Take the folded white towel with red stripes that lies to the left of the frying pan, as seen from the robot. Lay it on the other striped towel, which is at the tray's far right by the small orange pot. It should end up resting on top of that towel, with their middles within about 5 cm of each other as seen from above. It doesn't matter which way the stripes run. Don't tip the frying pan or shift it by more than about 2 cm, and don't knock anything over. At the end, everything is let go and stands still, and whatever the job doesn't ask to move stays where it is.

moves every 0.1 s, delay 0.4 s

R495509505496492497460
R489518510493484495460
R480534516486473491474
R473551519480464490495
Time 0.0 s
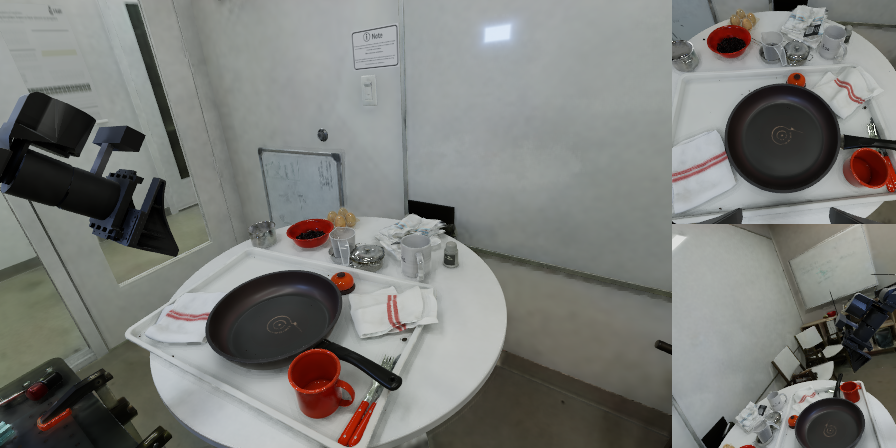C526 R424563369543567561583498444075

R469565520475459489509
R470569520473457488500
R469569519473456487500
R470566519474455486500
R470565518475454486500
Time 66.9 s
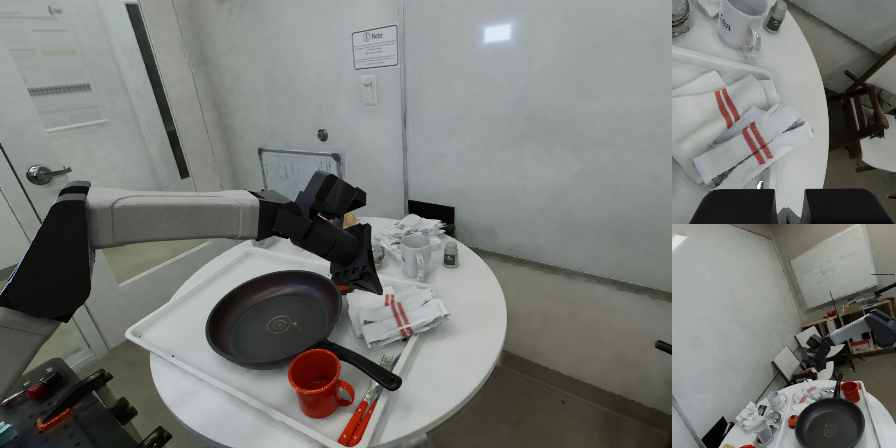C526 R512601376559571539579459454000

R515534502515522511500
R510530502511516507500
R503527501506510506500
R500522502502504504500
R500521502500502503500
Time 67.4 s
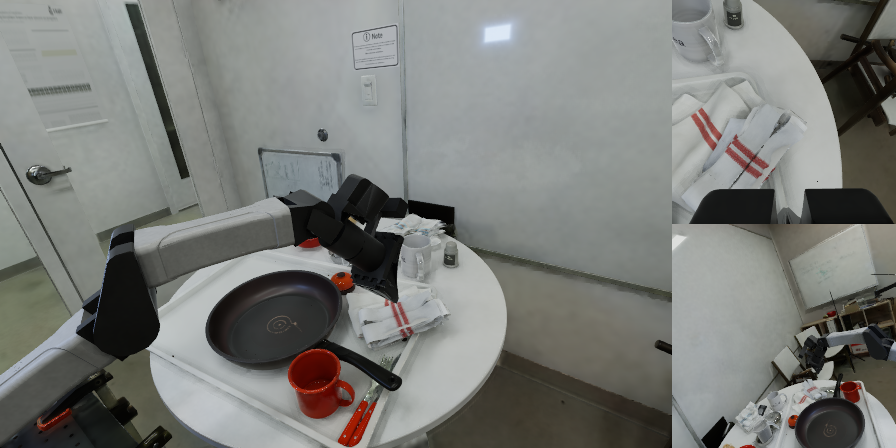C526 R518606376558574536568481429000

R499523502499501503500
R499524501498500503500
R498522500498500503500
R499515500
R500505501
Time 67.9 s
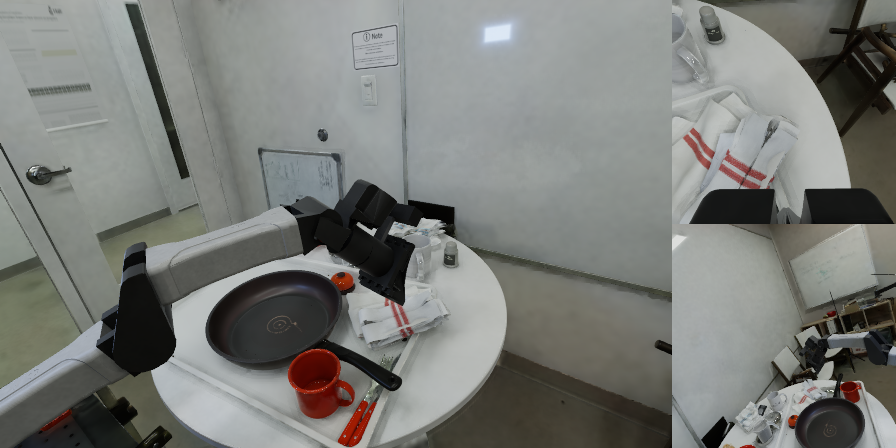C526 R520608376559572536560490421000

R500497501
R501495501
R500496501
R500497501
R500497501
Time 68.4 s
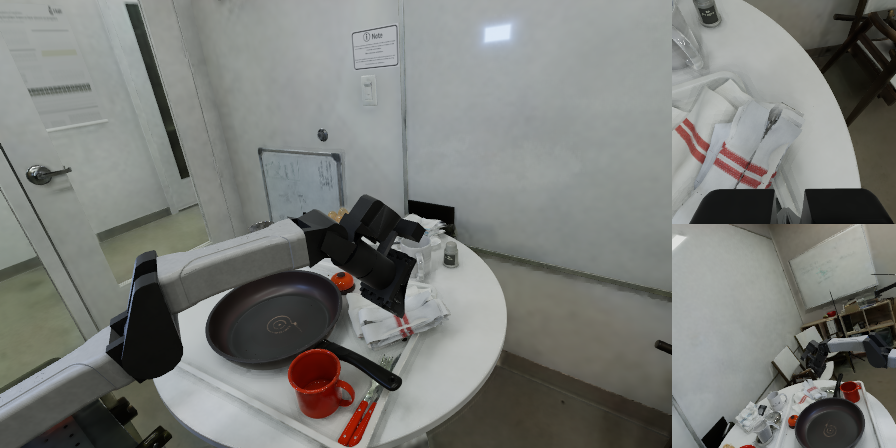C526 R520615375557575534560491421000

R500497501
R500497500
R501497500
R501497500
R500498501
R500498501
R500498500
R501498500
R500498500
hold
R506512501503503500500
R505512500504503498500
R507527501507506497500
R505536499507506498500
R505553498509508499500
R505559496508508501500
R506550496508509501500
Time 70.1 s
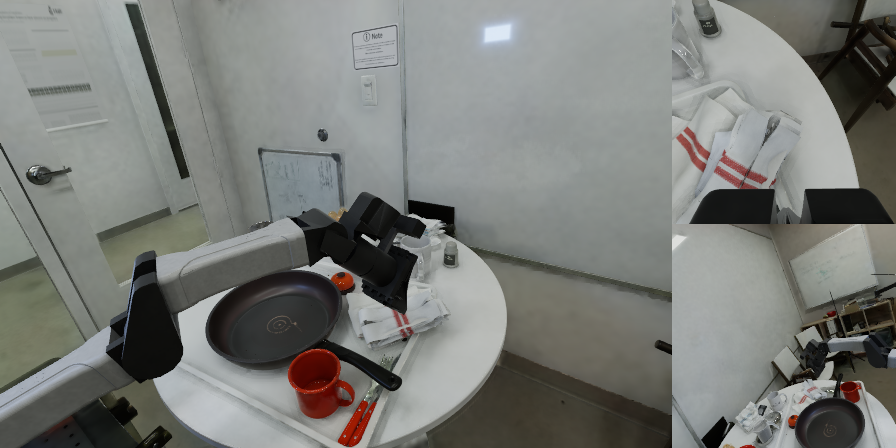C526 R522612377560571536559491419000

R505533495506507501500
R503518501504505500500
R502508507503503499500
R500507510502502499500
R498510510
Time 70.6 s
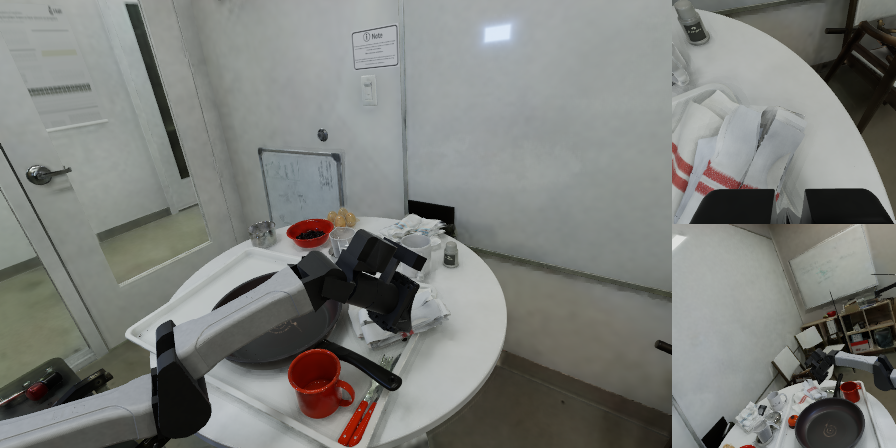C526 R524627378566565539552498415000

R496511511500502500500
R495513511
R495514511
R495514510
R495515510499501502500
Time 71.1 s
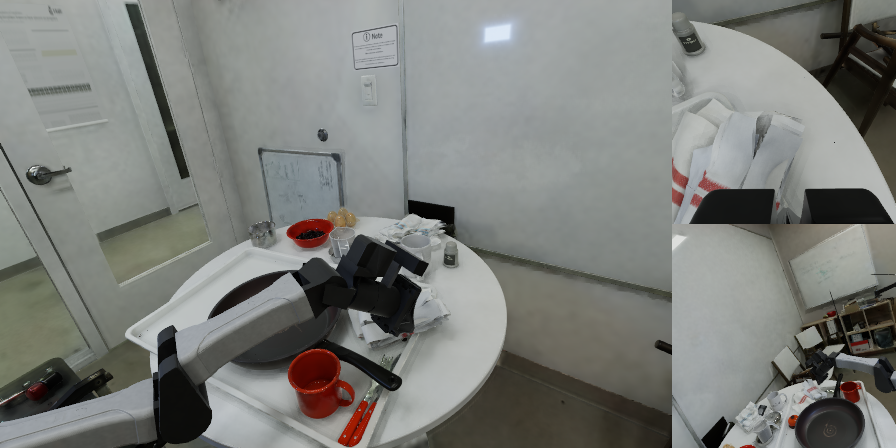C526 R525627380569561539549500413000

R495516510
R495517508
R495517505498500503500
R496516504498500503500
R496516503
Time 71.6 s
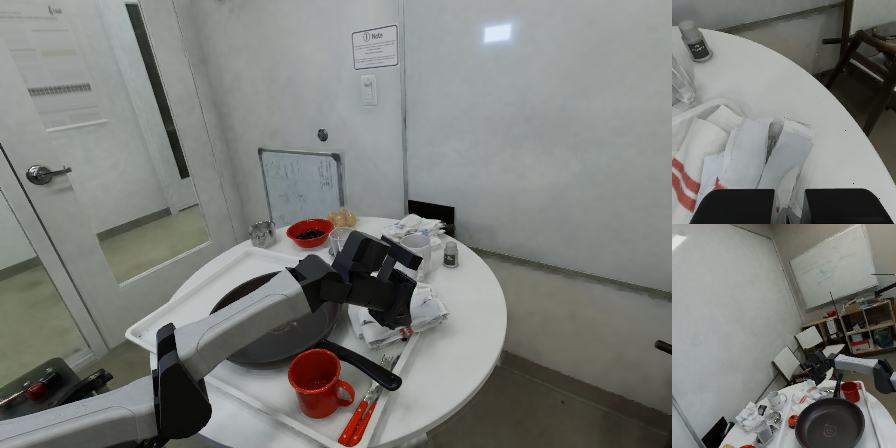C526 R525626383570559539549500413000

R496516503498500503500
R496516503
R496514502
R497511501
R498508499
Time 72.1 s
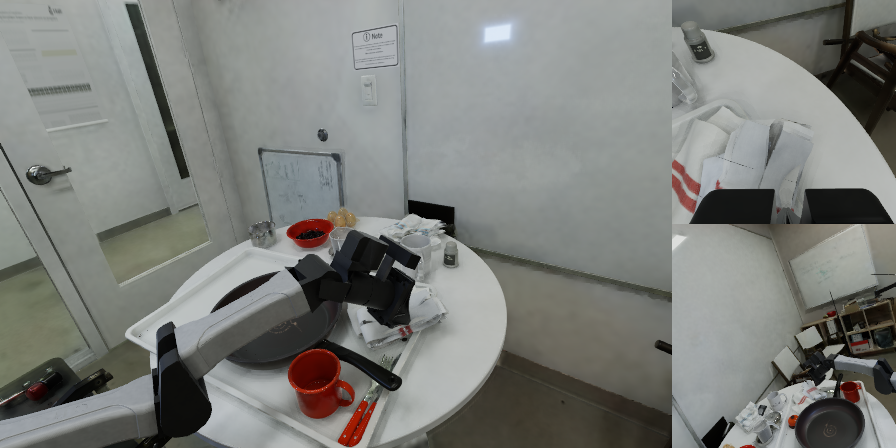C526 R525627384570559539549500413000

R499506498
R500503498
R500503498
R501502498
R501501498
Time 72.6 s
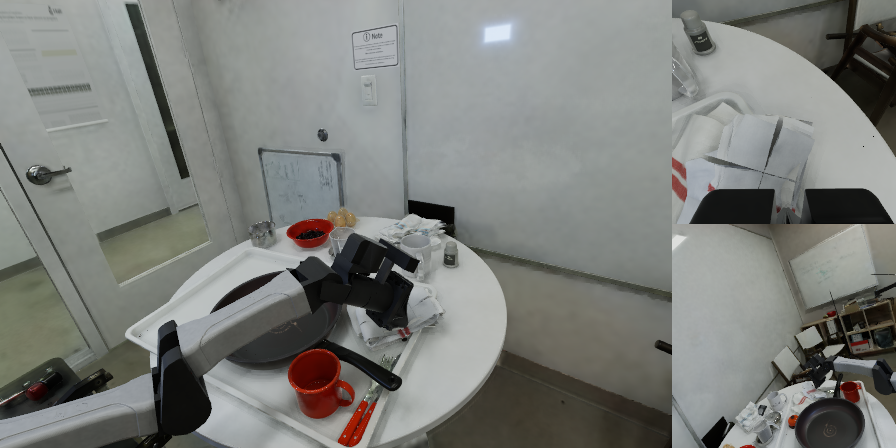C526 R524629386569561539549500413000

hold
R501499498
R501499499
R501499499
R501499499
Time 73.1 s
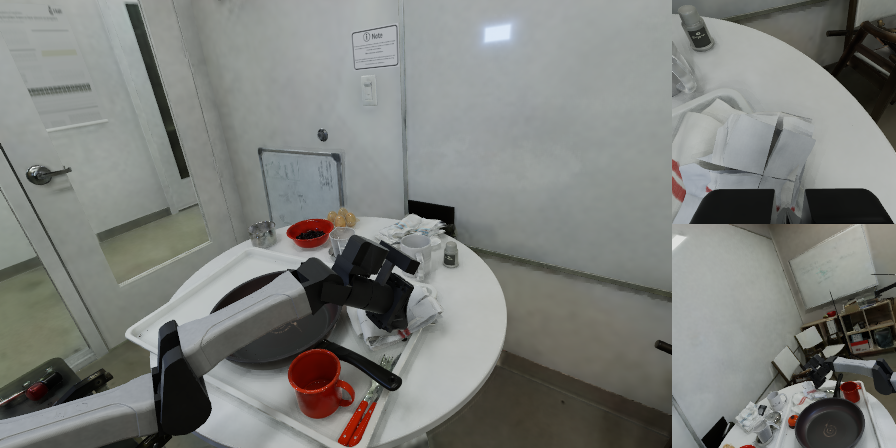C526 R523631386569562539549500413000

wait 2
R500494500
R500489501
R500484504
R499480506501500498500
R499474511502500497500
R498470514502500496500
R499471514503500496500
R499471513503499497500
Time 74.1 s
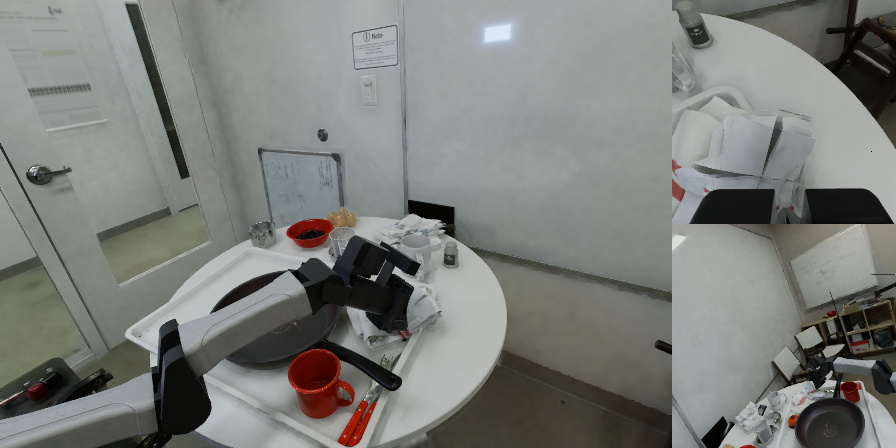C526 R523631385568562538549500413000

R499471512504498497500
R500471512504498497500
R500471512504498497500
R500471512504498497500
R500473511504498497500
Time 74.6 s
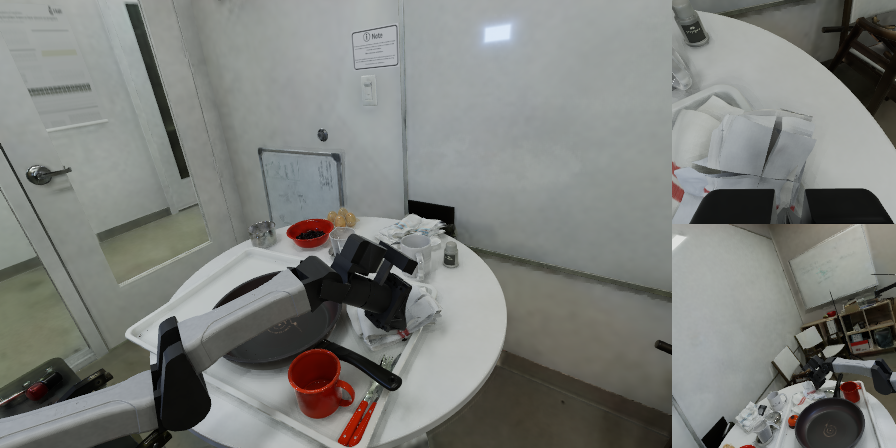C526 R523631386569563535547498412000

R499479509503498497500
R500487505
R501495501
R502497499
R502497498
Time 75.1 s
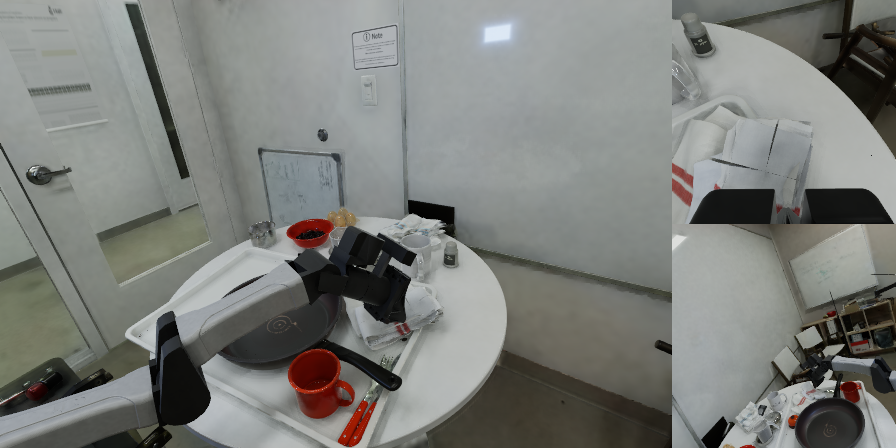C526 R523627388570561537547499412000

R502497498
R502497498
R502497499
R501497499
R501497499
R501497500
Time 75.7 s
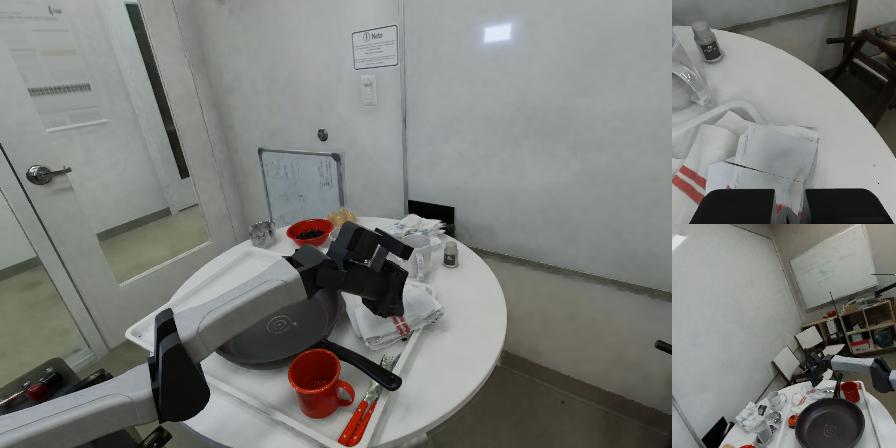C526 R522625389570560538548499412000

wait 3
R496491498493496499538
R492481496486492497538
R488475494477485495531
R485471496470479493510
R481482499466474494500
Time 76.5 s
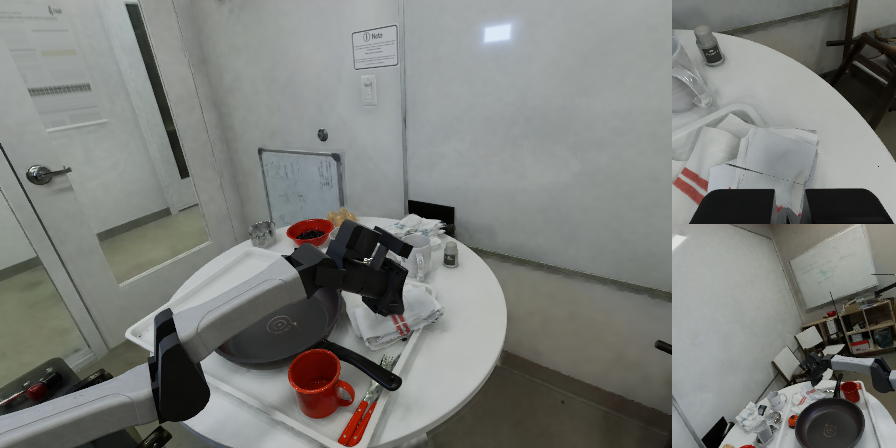C526 R522624389570560538549499413003

R479497498463472495500
R479512495461471497500
R480520492460471498500
R480519491459471498500
R481512491460470497500
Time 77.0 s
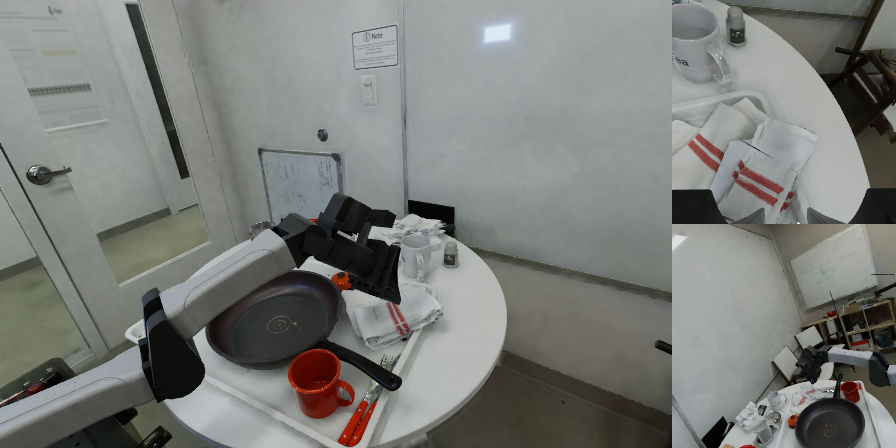C526 R516613387565567536565475429037

R483505493463471497500
R485501494465472496500
R488501494470477496500
R491501495475481496500
R497500496482487496500
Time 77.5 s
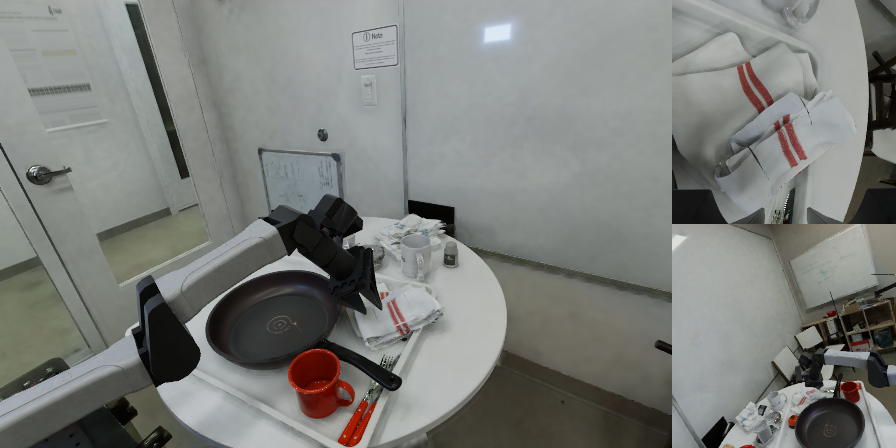C526 R506619384553582524585453475037

R499503497487491497500
R500506496491495499500
R499507496493497500500
R498508497494498500500
R498508498495499500500
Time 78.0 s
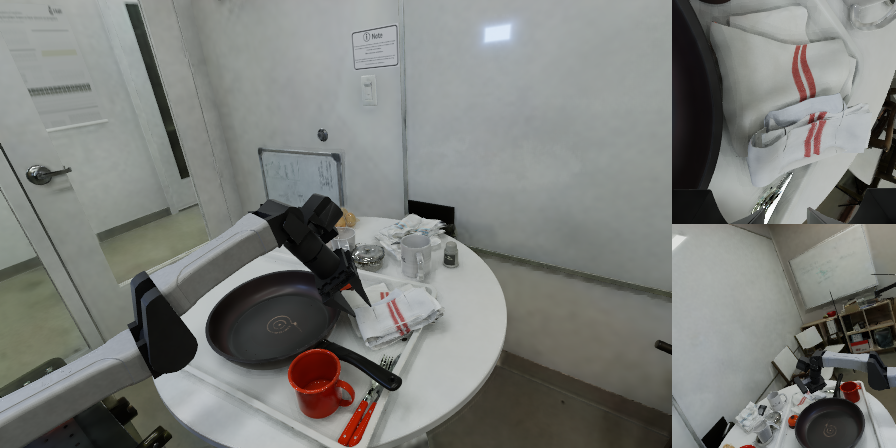C526 R501617383550586513585449511037

R498508499496499500500
R498509500497499501500
R498509500
R498509499
R499509499
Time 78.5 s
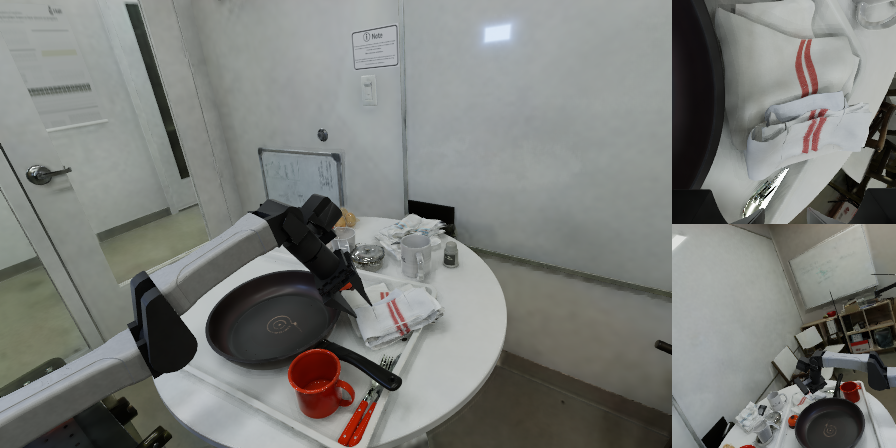C526 R502617382551585510584448516037

R499509499
R499509498
R499506499
R499505499
R499505500
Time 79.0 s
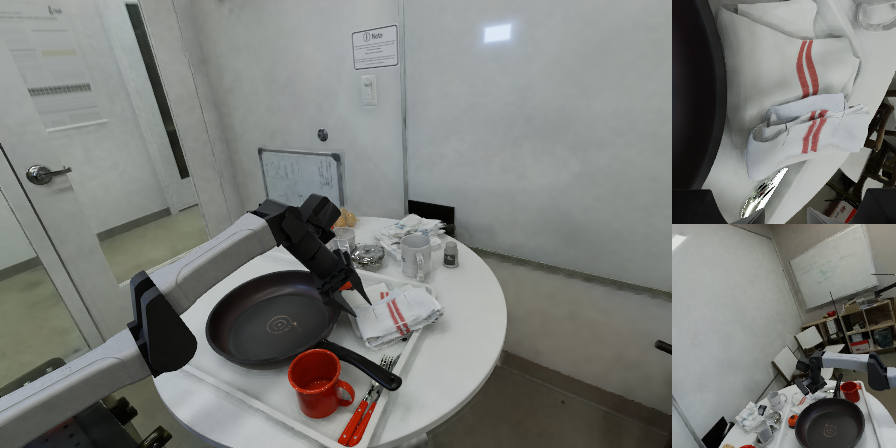C526 R502617382551585510583448518037

R499505499
R499505499
R500505500
R500503500
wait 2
R498508501506499502492
R495516502512498504492
